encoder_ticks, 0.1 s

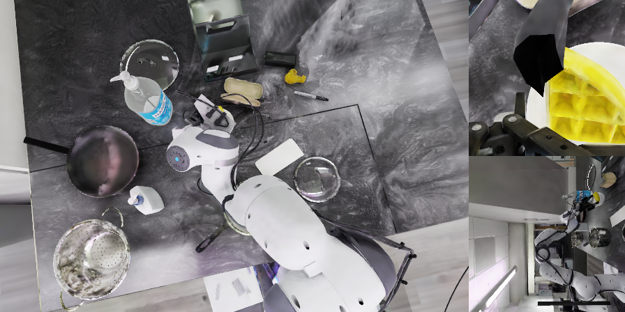R joints 8 21 12 -117 -61 143 -58, 641 157 55, 47 -33 -82, -78 -60 -21, 90. Camera 364 145 935, 15 -2 -99, -23 -97 -2
2141,2285,2185,714,1353,3675,1393,90

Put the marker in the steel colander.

2132,2249,2197,715,1403,3654,1343,90
